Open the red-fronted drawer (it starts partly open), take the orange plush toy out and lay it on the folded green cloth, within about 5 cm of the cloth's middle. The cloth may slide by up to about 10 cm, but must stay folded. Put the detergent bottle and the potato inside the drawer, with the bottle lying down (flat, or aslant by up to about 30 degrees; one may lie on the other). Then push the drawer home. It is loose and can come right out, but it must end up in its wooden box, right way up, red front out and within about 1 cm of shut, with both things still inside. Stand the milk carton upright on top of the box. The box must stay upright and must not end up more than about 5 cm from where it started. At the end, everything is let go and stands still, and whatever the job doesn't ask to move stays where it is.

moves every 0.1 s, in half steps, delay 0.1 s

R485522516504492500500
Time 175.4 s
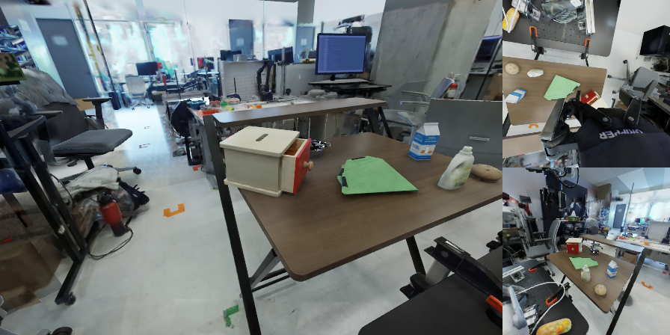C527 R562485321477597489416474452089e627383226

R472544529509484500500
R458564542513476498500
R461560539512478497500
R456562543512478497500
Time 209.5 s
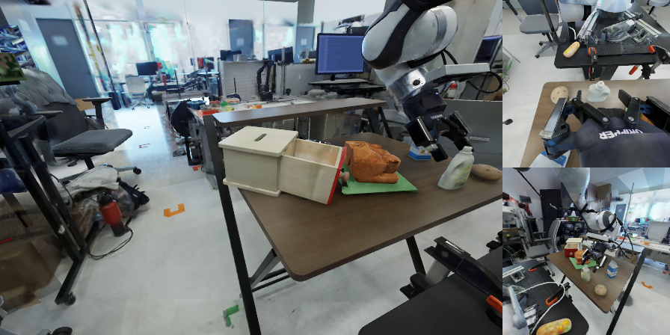C527 R613552349525567430406499466086e604436300

R495520489506506499500
R497520488506506499500
R497520488506506499500
R497520488506506499500
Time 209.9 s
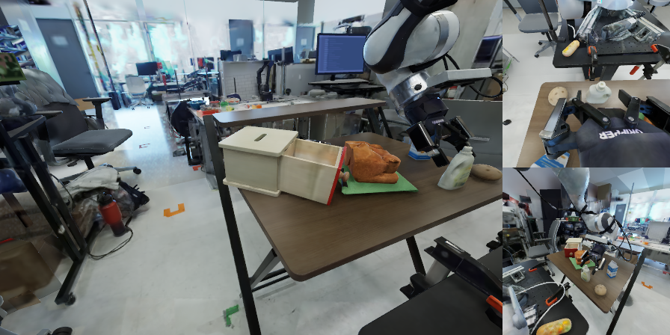C527 R613555347525568431406499466086e604435300

R494516492506506499500
R494510496506506499500
R493506499506508499500
R494504501506508499500
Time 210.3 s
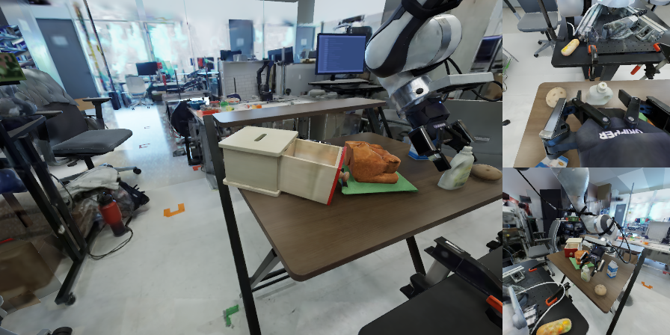C527 R613556346524568431406499466086e604435300

R494504501504508500500
R496504500504506498500
hold
R500502500502502499460
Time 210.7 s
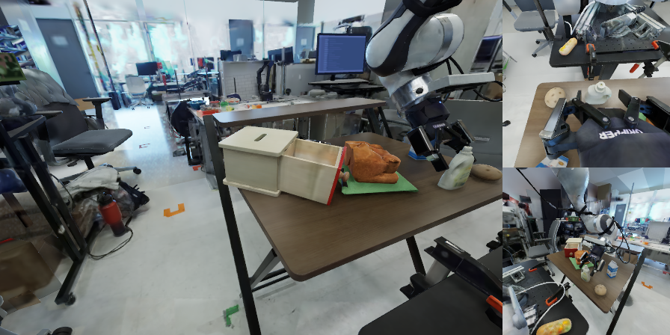C527 R612556346523569432405500468086e604434300

R500500500500500500460
R502500499500500500460
R503500501500500500460
R503500501500500500460
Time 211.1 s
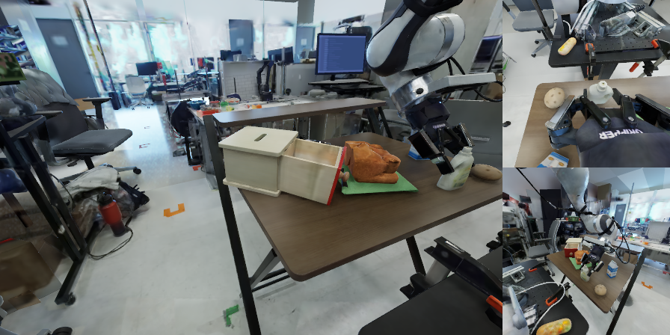C527 R612557346522570432405500469059e604434299

R501500502500500500460
R501500502500498500460
R500500500500498500460
hold
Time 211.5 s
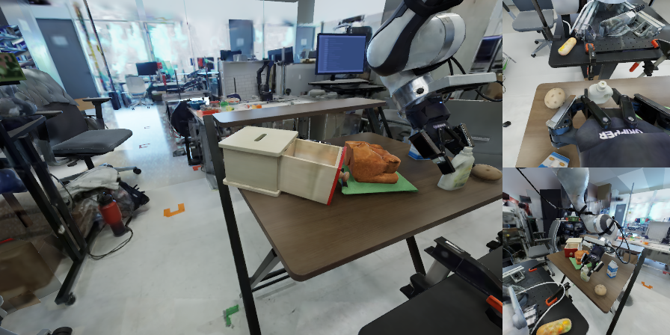C527 R612557346522570432405500469059e604434299

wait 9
R503472501504494503490
R501442502508490507490
R487402502518480514490
R473372499526474521490
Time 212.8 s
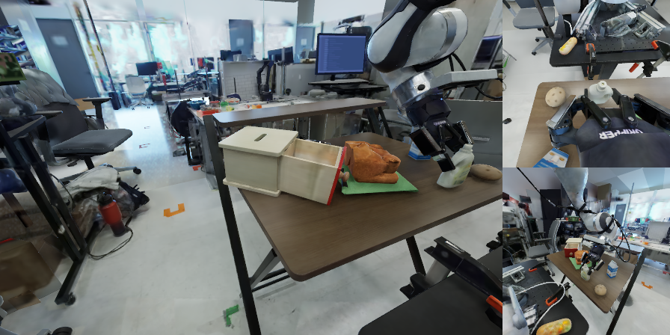C527 R612552348523573435406498465059e604428296

R446364494530468526490
R426366489531466527490
R414394483527468525490
R414424483524470522490
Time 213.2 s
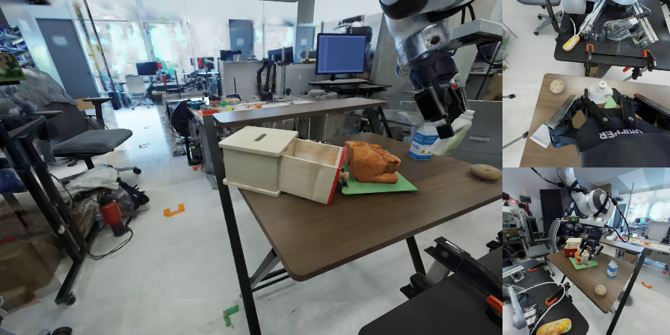C527 R601533349520585451413492451059e604411285

R419448488522472518490
R421466493521474517490
R420474498521474517490
R417476502521476517490
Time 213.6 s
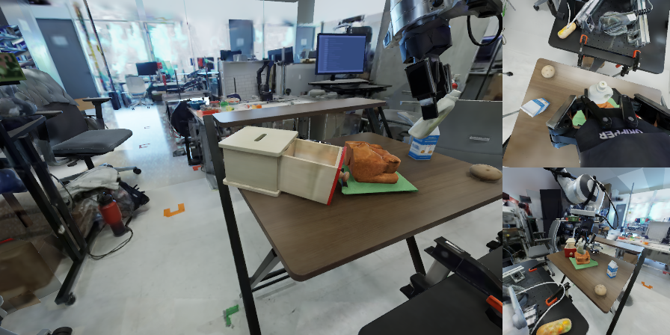C527 R587527348517592463421490439059e605402275

R413480504521476517490
R411482504521476517490
R410484505521476517490
R407490504522476518490
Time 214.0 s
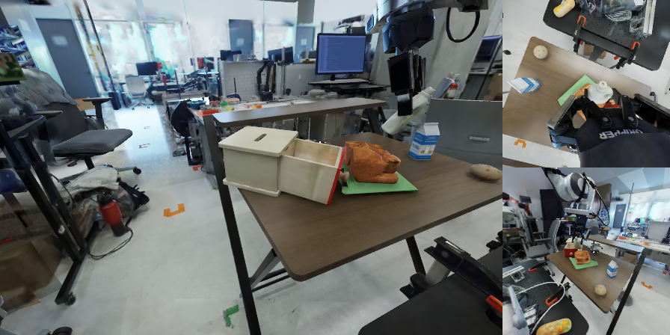C527 R573525349512596476430491429059e604398270

R405492505520476519490
R405496505520476519490
R403498506520478519490
R401500507518478520490
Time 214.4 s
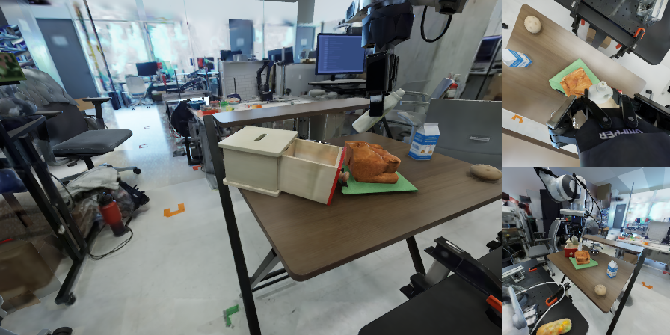C527 R559525349506599489440494420059e603397267

R408502506518480520490
R432500506512484516490
R441502506510486513490
R448502507508488512490
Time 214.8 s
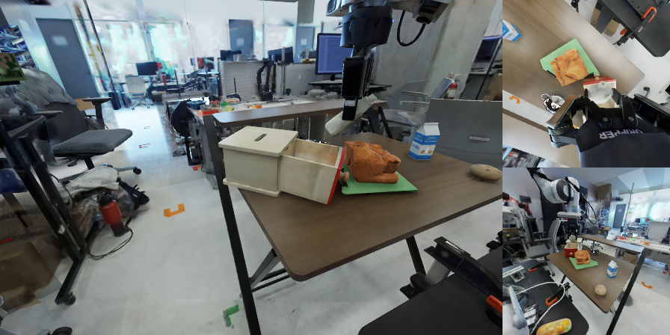C527 R547526349499600498448497415059e601397265

R449502509508490512490
R452504507507490510490
R457506507506492508490
R464506508503494507490
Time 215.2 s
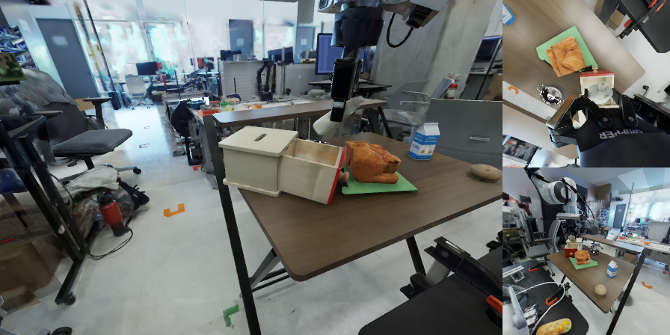C527 R541526349495600502452499412059e600397265

R467506509503494507490
R468508511503494507490
R468508511503494507490
R467510509503496505490
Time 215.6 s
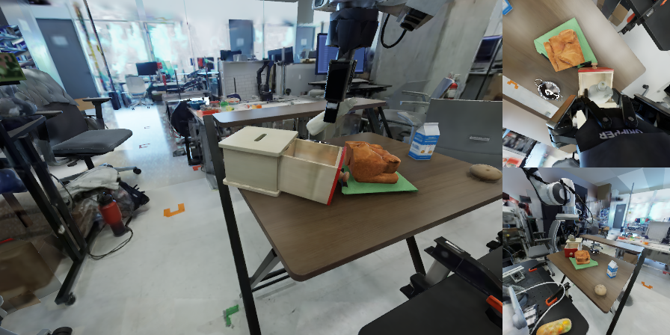C527 R539526349493600505455501411059e600397265

R473508508
R477506508
R483506510
R485504510
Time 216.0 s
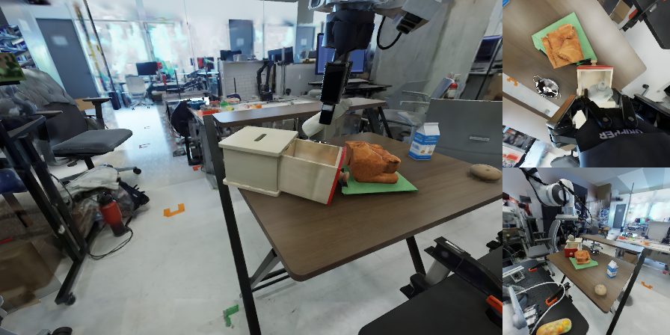C527 R537526349492600506456501410059e599397265

R485506510
R485504511
R487504510
R492502511
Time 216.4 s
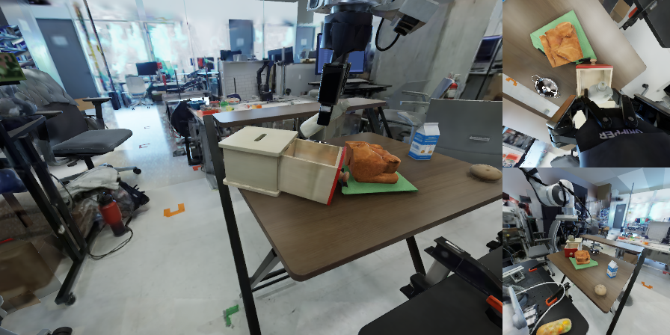C527 R535527350491599506456501410059e599398266

R497500508
R500500504
hold
R504498498
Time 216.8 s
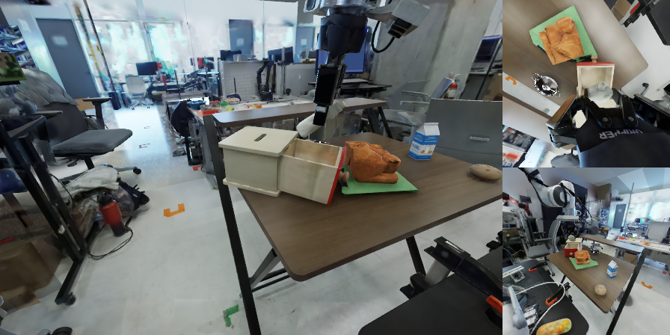C527 R535527351490599506456501410059e598398267

R503498496
R503498496
R502498495
R503498496
R503498496
R503498496
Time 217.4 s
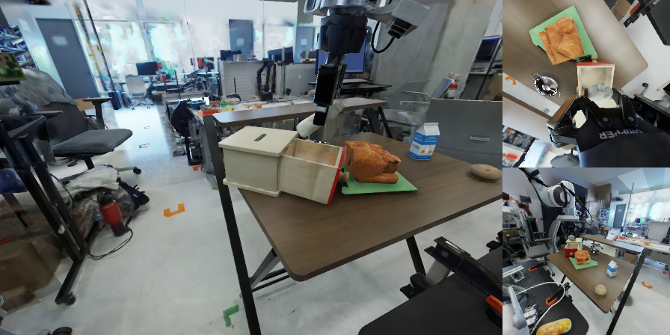C527 R535527351490599505456501410059e598398267

R503496496
R502496499
R502496499
R502496499
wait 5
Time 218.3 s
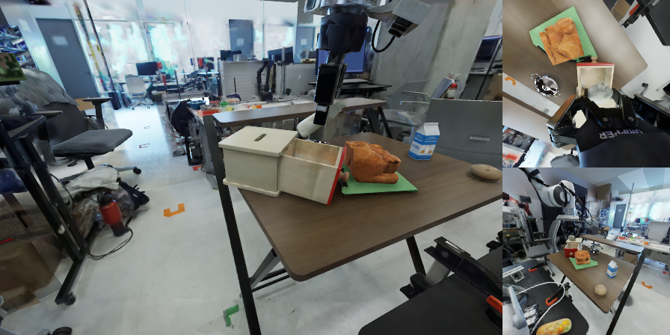C527 R535527351491599505456500410059e598398267

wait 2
R500518500
R498534501
R496550502
R494562505
R491568509
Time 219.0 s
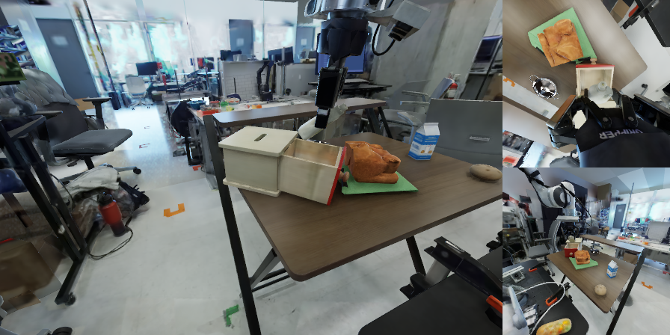C527 R536530350491600504456500410059e598399268

R488570512
R485566514507498510490
R481562516510498517490
R481558516515500526490
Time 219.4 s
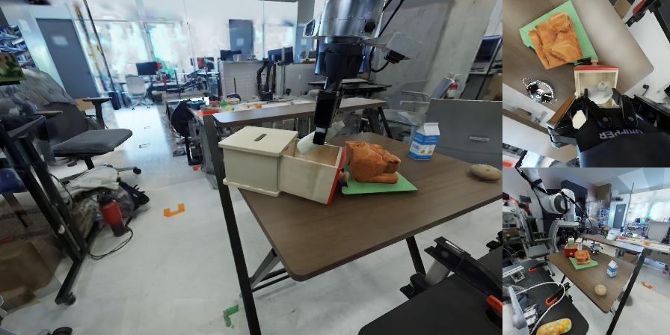C527 R534539350489599505456500410059e596403272

R486556513516500530490
R493542508513500523490
R494536507512500521490
R492530506511500519490
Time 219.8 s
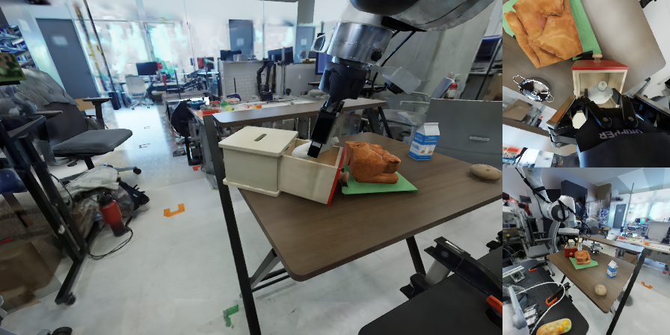C527 R533545352476597511456499410059e598406277

R489528505511500519490
R492528506510500517490
R492528506510500515490
R492528506509502514490
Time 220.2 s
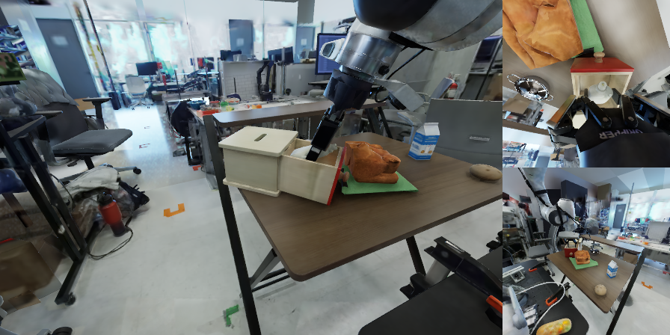C527 R532547352468594514457499410059e602408281

R490528507509502514490
R491524504508502512490
R493520503506502508490
R495514503504502505490
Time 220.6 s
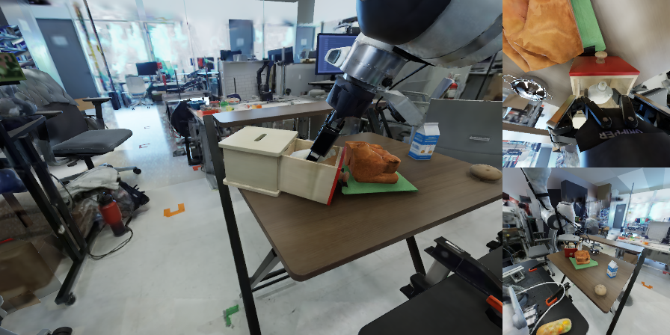C527 R532550352463592516457499410059e605410285

R495510503
R493506503
R495506503
R496508502
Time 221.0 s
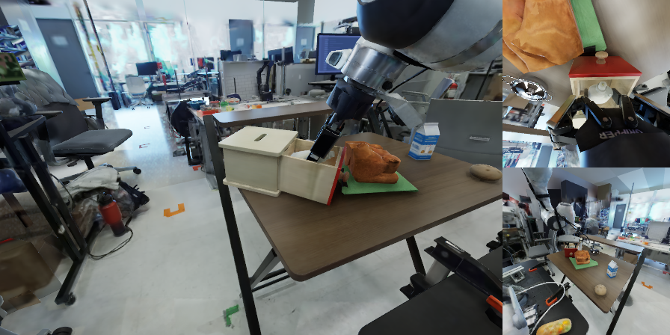C527 R531550353463591517456499410059e606411286

R498508501503500501514
R500506500503500501512
R500502500500500500512
R500500500500500500505
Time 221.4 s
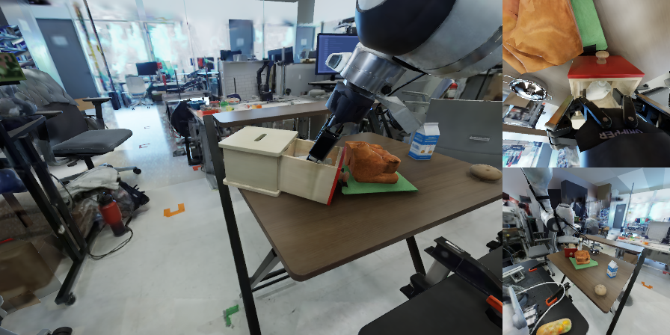C527 R531551353462591519456500410071e606412286

hold
hold
hold
hold
